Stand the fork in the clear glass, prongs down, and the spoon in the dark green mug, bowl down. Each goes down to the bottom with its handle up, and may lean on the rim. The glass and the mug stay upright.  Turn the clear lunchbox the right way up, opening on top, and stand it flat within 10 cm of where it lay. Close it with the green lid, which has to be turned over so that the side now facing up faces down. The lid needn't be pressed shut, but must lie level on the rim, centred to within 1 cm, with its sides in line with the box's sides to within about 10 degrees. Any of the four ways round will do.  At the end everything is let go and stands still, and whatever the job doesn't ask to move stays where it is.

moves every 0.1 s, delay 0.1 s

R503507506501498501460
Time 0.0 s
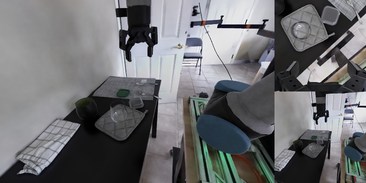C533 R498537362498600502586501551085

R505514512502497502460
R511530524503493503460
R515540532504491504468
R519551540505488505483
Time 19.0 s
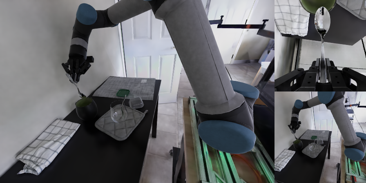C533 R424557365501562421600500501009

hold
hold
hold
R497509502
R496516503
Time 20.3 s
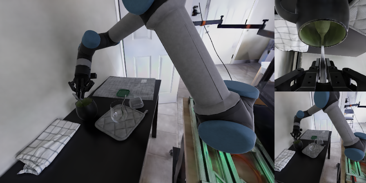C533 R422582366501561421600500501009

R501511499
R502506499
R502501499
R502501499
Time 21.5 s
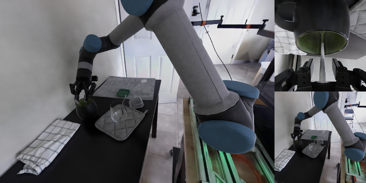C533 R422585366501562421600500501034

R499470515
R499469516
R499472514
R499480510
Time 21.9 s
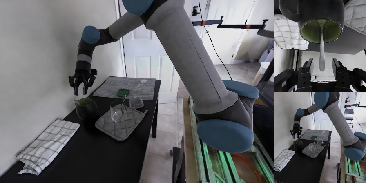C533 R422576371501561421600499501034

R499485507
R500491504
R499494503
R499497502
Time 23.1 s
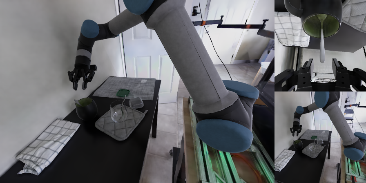C533 R422571373501561421600500500035

R537511511498518502540
R549516515497524503535
R562519519496531504522
R564520521495532504510
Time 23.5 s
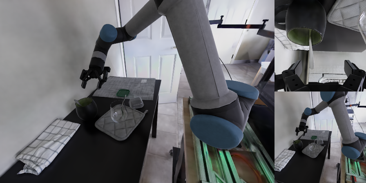C533 R436575377480559422597502477080

R567520521495533504500
R567521521495533503500
R567521521495533503500
R567521521495532503500
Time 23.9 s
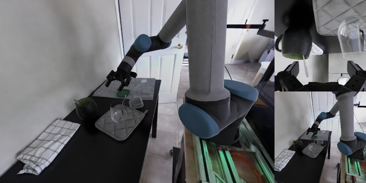C533 R461583385447553434579504439084

R567521521495532504500
R568522521495533504500
R564523521495532504500
R561524519495531504500
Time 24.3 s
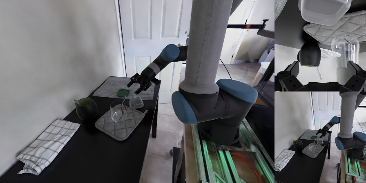C533 R485591393422546459548503412084

R537531512497522503500
R516537506498515502500
R497531499499506501500
R494521498498503500500
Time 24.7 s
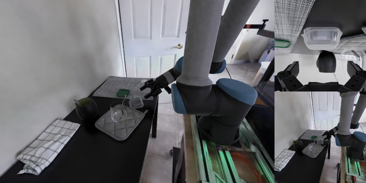C533 R498602398412543479523501403084

R495509497
R497505497
R499501497
R499501498
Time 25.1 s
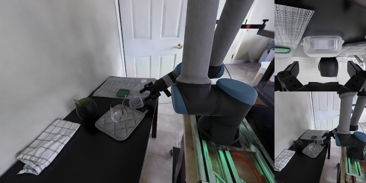C533 R497606398412543480522500402084

R500501498
R500501498
R500501498
hold
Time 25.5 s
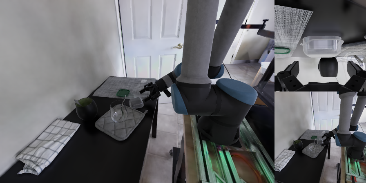C533 R497606398412543480522500402084

hold
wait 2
R496504500
R493508500
R490512499
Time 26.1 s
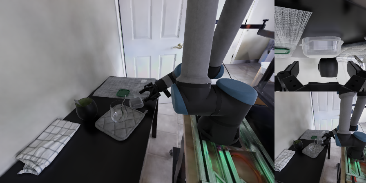C533 R496607398412543480522500402084

R490512498
R490512498
R491510498
R494507498500500500485
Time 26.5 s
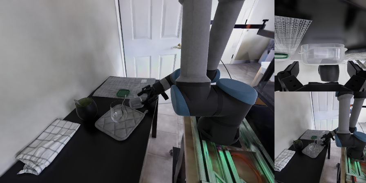C533 R493611397412543480522500402084

R496503499500500500485
R499501499500500500487
R499500499500500500494
R500501499500500500494
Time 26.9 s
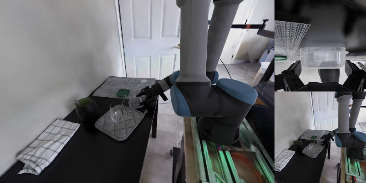C533 R491612397412542480522500402075

R500501500500500500494
hold
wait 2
R500491499
R500481499501499500490
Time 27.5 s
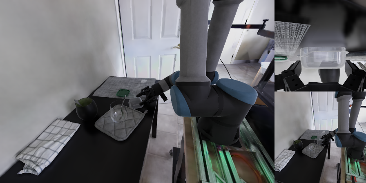C533 R491612397411542480521500402075

R501475500509492506490
R501477500517485511490
R502483501527478517490
R501490502522483513490
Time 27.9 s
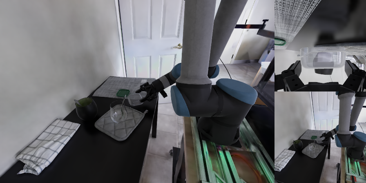C533 R491604396411537475532515407075

R502494502525481516490
R501497502516487511490
R502496501525480517490
R501497501517486512490
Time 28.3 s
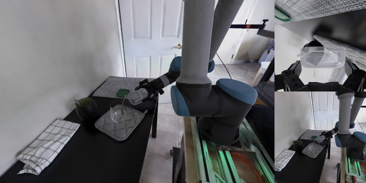C533 R492602396411529464545546424075

R502495501528478519490
R502495501532476524490
R503495501542469533490
R503496501540470536490
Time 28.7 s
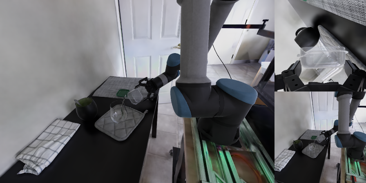C533 R493600397417522449545579460075

R504497501540470538490
R504499500537472540490
R504500500536472542490
R503502501533473544490
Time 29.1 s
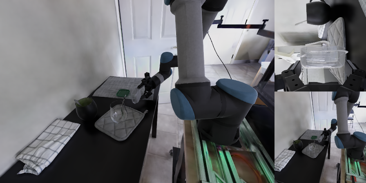C533 R494599397431514429504599516075

R503503501532473545490
R503504501528473546490
R504505501527473547490
R504506501523475544490
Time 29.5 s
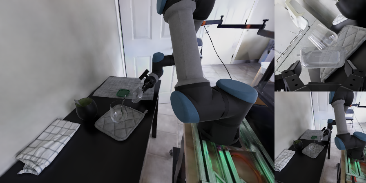C533 R495600397451511413442570542075

R504506500520477542490
R503505501516480535490
R502505501514482531490
R501511501511488522490
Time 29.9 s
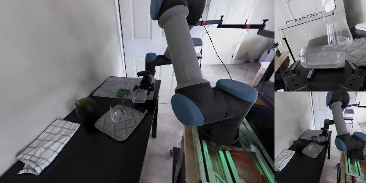C533 R497603397471513405407521531075

R501518501508491517490
R500520501504495508490
R500517501502497503490
R500510501
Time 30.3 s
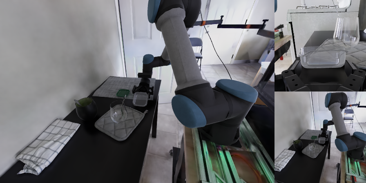C533 R497608397478517404403500522075

R500504501
hold
hold
hold
R500500501500500500514
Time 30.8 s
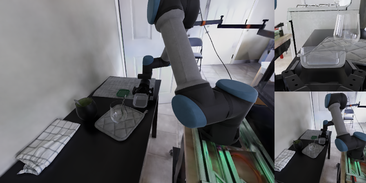C533 R497610397478518404402500522075

R500500501500500500510
R500502501505500499510
R500504501510500498500
R501507502521500496500
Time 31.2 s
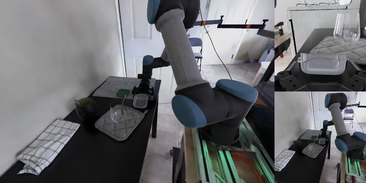C533 R497610397479521405402500522085

R501508504528500494500
R502507508534500492500
R502505512535500492500
R503503514535500492500
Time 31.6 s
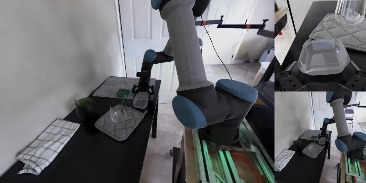C533 R497614399482554418402500522085

R503503515533500493500
R504498515526500494500
R504493515520500496500
R504479516508500498500
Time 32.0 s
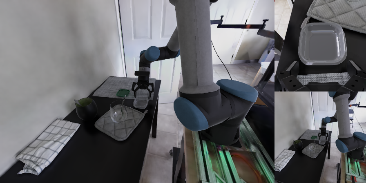C533 R499614405488582445402500522085

R504470516500500500500
R503471513495500501500
R502479509497500501500
R501489505
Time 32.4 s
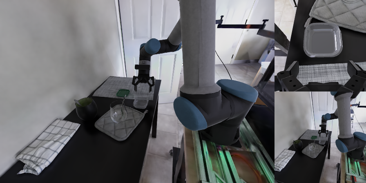C533 R500606410488583446402500522085

R500494503
R500498502
R500498502
R500498502
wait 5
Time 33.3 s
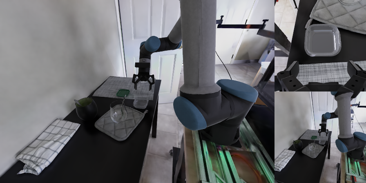C533 R500603411488583446402500522085

R493500505496500501500
R486501511492500502500
R471502524483501504500
R462503532477501506500
R451504540470501507500
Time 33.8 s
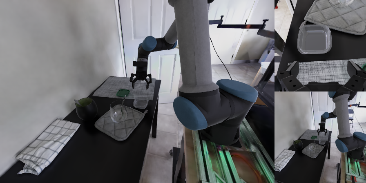C533 R494603417485574435403500523085

R448505542469501507500
R448505542469501507500
R452505539471501507500
R464514525478500505500
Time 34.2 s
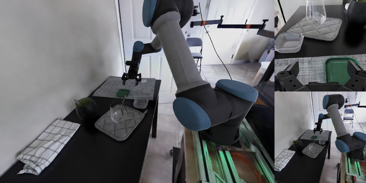C533 R475604433478543412403500524085

R473524513485500503500
R486526500493500501500
R493521497497500501500
R498511495
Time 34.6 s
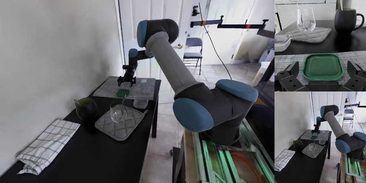C533 R467610438476526407403500525085

R499507496
R499504497
R500504497
R500503497
R500503497
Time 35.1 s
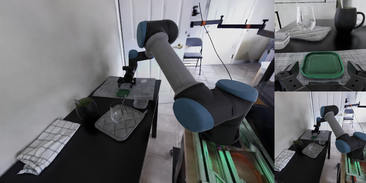C533 R466612438476526407403500525085

R500502498
R500502499
hold
hold
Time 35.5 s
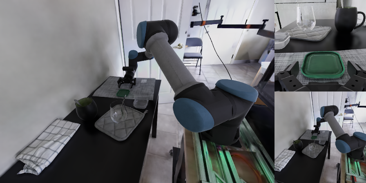C533 R466612437476526406403500525085

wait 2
R500504498
R500509496500502500500
R499509496
R499506497
hold
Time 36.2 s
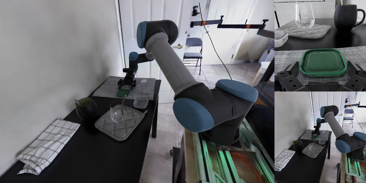C533 R466615436475526407403500526085

hold
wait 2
R500499498
R499498496
R499498495
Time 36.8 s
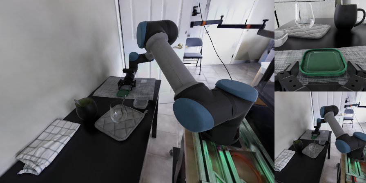C533 R466615435475526407403500526085

R499498496
R499498497500500500492
R499497498500500500492
R499497499500500500493
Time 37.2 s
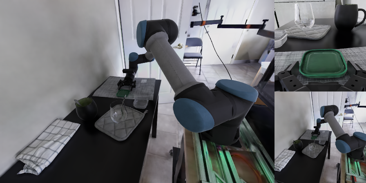C533 R466615434475525407404500526083

R499498500500500500495
R499498500501499500495
R500498501
hold
hold
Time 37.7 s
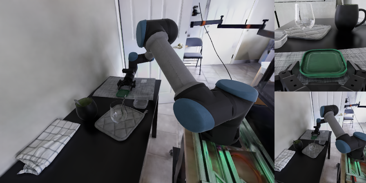C533 R466615433475526407403500526082

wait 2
R500490500500500500490
R500481500
R504473496497503489490
R508472491494506478490
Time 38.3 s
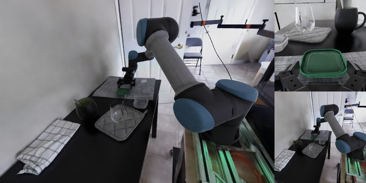C533 R466611433475526407403501526082

R515473485489509462490
R518476481487511455490
R521480478485513447490
R521481477486513445490
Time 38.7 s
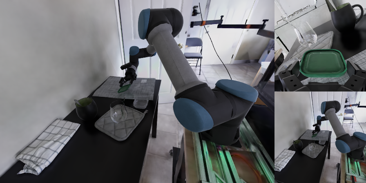C533 R471601428476525406419548533081

R522483477485513444490
R523485477485513444490
R523489477485513444490
R522492478485512444490
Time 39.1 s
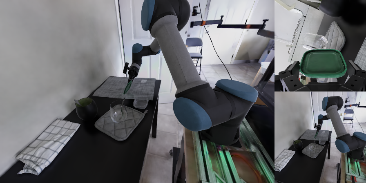C533 R478595420478523405477593528081

R522495477486512444490
R522497477486512444490
R522501477486512444490
R522503478486512445490
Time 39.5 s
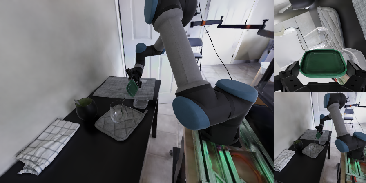C533 R486594411479521405549587509081

R521506479487510449490
R519506480488509452490
R516508483489508459490
R514507485491507464490
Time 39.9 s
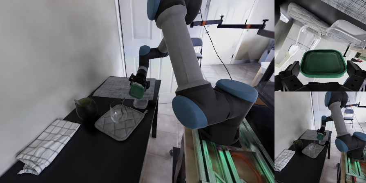C533 R493595404480519404591540488081

R512507488493506472490
R510505490494504476490
R506508494496503486490
R504511496498501492490
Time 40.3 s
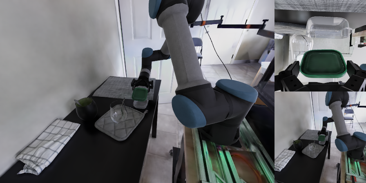C533 R497598400479518404598504480081

R502510498
R502505498
R501502498
R501502498
